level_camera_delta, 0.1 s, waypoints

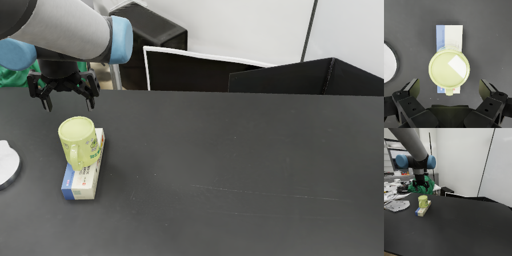R -276 614 689, 0 100 0, 100 0 3, 85. Camera 821, 0 70 71, 100 0 0

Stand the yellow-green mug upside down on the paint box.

done
